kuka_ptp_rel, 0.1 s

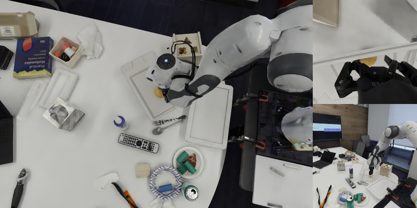R joints -12 57 2 -103 -4 159 -38, 596 -100 24, -2 -1 -100, -50 87 0, 88. Camera 569 233 992, 5 -26 -96, -98 -20 0

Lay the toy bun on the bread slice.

GRIP(87.6)
